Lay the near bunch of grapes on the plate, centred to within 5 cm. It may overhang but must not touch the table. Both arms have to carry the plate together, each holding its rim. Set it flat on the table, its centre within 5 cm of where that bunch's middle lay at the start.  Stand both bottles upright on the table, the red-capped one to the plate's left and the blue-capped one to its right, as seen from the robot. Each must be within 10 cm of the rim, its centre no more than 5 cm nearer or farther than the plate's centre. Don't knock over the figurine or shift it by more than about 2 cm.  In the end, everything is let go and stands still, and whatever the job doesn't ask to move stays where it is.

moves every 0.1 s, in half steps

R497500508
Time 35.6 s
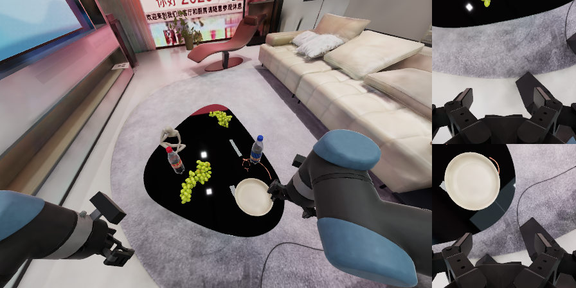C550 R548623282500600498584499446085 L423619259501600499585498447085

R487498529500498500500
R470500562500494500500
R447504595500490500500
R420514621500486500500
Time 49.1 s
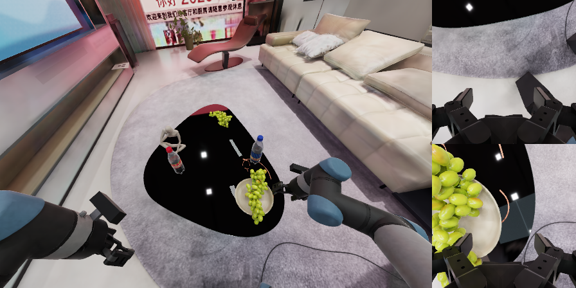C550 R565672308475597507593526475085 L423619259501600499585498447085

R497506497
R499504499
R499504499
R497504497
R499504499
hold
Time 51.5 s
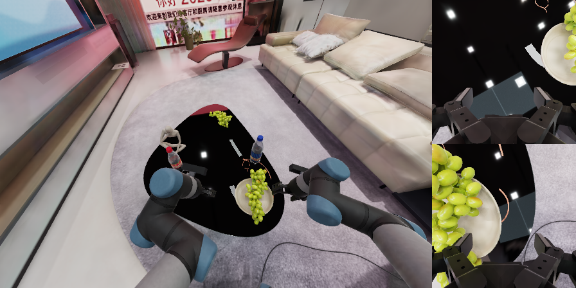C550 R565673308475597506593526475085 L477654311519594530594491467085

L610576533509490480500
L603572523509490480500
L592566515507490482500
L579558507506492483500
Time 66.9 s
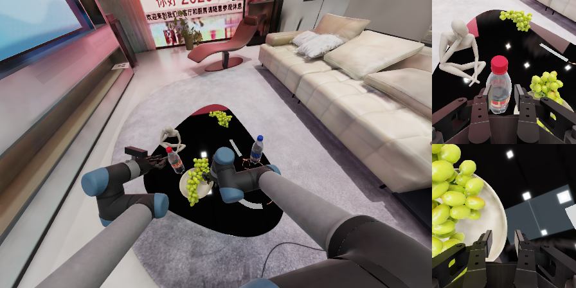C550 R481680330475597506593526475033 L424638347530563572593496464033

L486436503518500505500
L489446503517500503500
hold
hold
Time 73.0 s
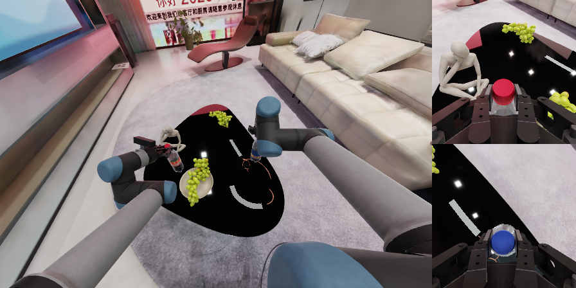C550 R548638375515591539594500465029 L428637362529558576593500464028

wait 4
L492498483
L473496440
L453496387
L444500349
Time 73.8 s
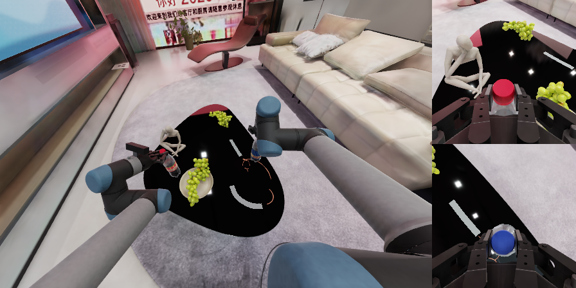C550 R548638376515591539594500465029 L423636350529558576593500464028

L448504348
L466506386
L483504444
L496504484
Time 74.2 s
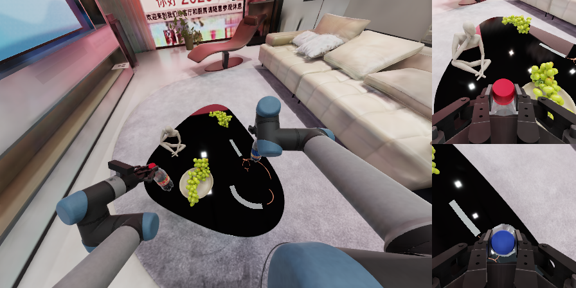C550 R548638376515591539594500465029 L417636333529557577593500464028

L499504496
L499506496
L499506496
L500504497
L501504499
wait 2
R465500487
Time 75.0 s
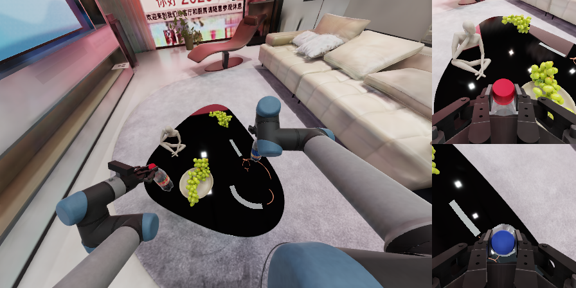C550 R548638376515591539594500465029 L417636332529558576593500464028

R381500448
R284500394497500500490
R234502347
R324504389
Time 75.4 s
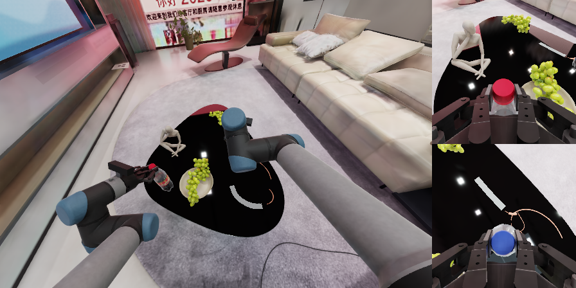C550 R514637358515591539593500465029 L417636332529558576593500464028

R359506391
R410506420501500499490
R421506429
R479506478
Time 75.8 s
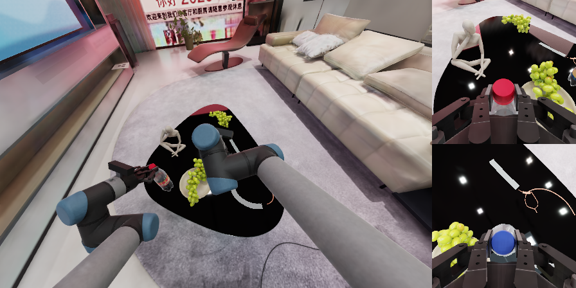C550 R498637345515590540594500465029 L417636332529558576593500464028

R499506496
R499506496
R499506496
R500506497
R499504499
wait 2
R500512500 L500510500
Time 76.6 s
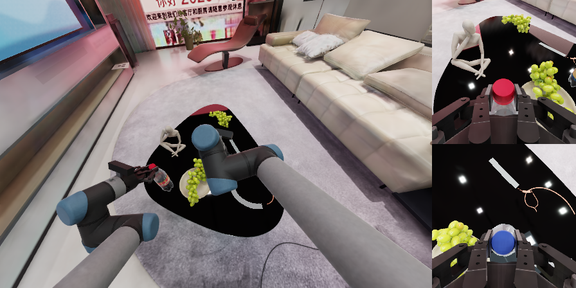C550 R498638345515590540594500465029 L417637332529558576593500464028

R500522500 L500520500
R500528500 L499526499
R501526501 L500524500
R500522500 L500520500
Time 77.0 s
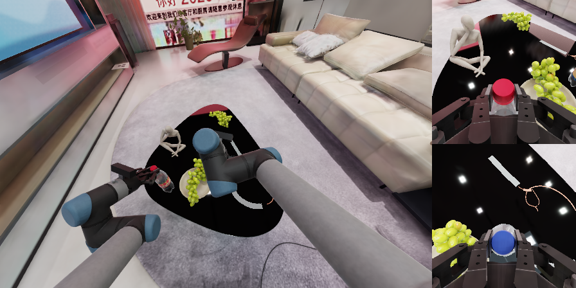C550 R498641345515590540594500465029 L417640332529558576593500464028

R500520500 L499516501
R500514500 L497510500
R500508500 L497504500
R500504500
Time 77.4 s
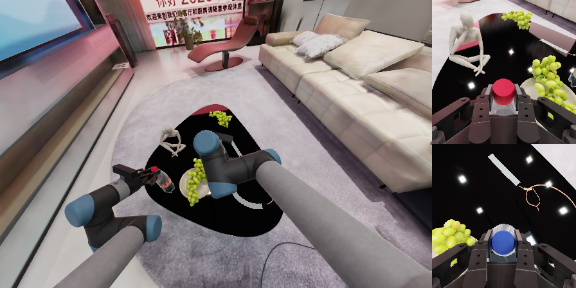C550 R498643345515590540594500465029 L417642332529558576593500464028

hold
R500504500499500501526 L500500500500500500527
R500504500499500501526 L500500500500500500527
R500504500500500500526 L500500500500500500527
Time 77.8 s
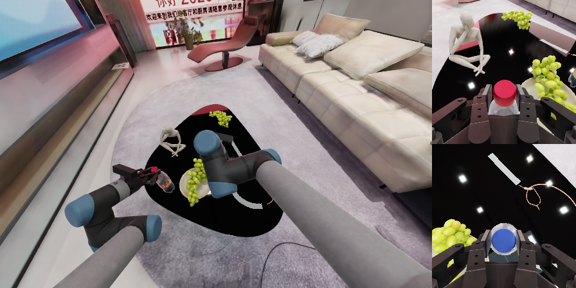C550 R497644345515591539594500465041 L417642332529558576593500464039

R501502499500500500520 L499500499500500500521
R500496497500500500537 L499494496500500500540
R499488496499500501530 L497490491500500500530
R497476494500500500530 L495480486500500500530
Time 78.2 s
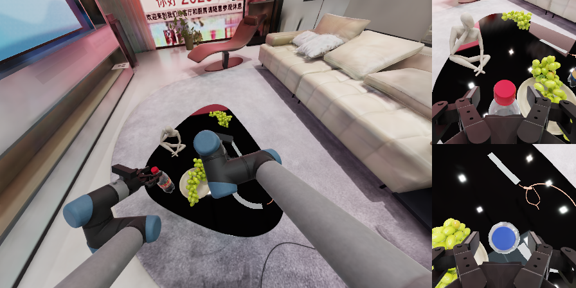C550 R498643344515591539594500465074 L417641331529558576593500464072

R496466493500500500518 L493476481500500500519
R496462490501500499505 L491472479500500500507
R495460491 L491474479
R495460491 L491474479
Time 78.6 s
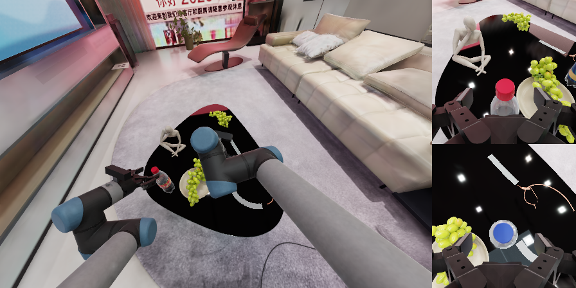C550 R497639342516591539593499465085 L415638328529558576593500464085

R495458491 L493472479
R496458490 L493472479
R496462493 L493474481
R496462493 L492476480
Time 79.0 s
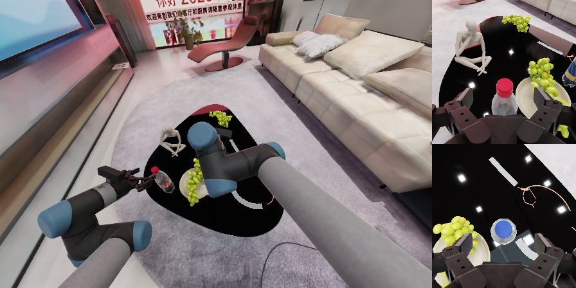C550 R496633341516591539593499465085 L414633325529558576593500464085

R496462493 L492476480
R497470494 L496482484
R497482497 L499492493
R497492500
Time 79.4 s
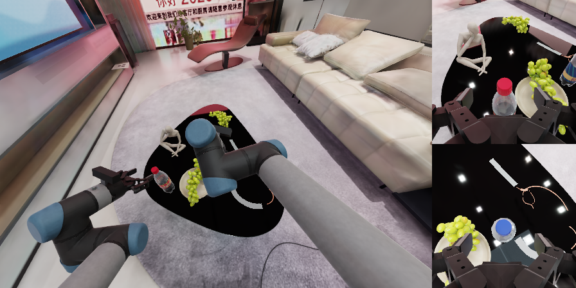C550 R496629340516591539593499465085 L413630323529558576593500464085

R499492501
R499494501
R500496500
hold
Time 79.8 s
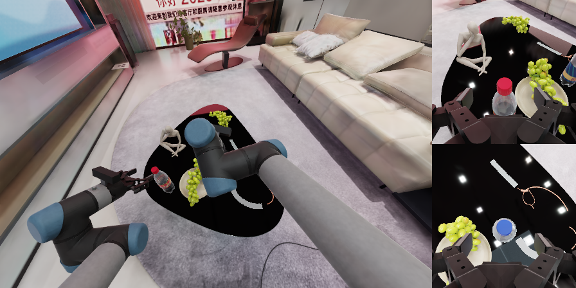C550 R496628340515591539594499465085 L413630322529558576593500464085

hold
hold
hold
hold
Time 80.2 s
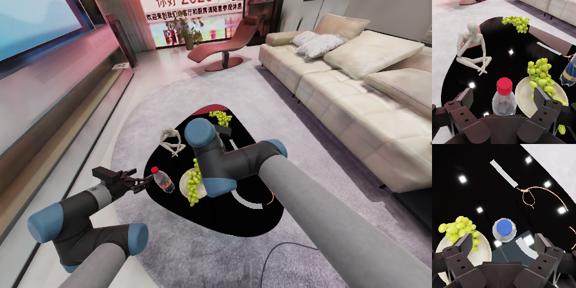C550 R496628340515591539594499465085 L413630322529558576593500464085

hold
hold
hold
hold
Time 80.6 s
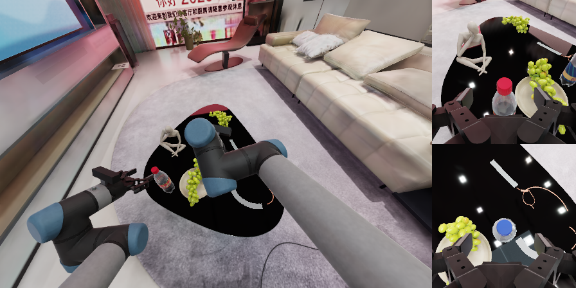C550 R496628340515591539594499465085 L413630322529558576593500464085

hold
hold
hold
hold
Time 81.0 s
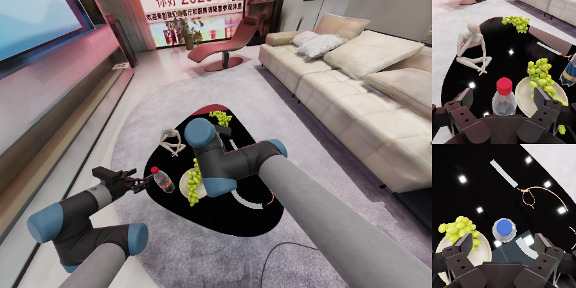C550 R496628340515591539594499465085 L413630322529558576593500464085

done
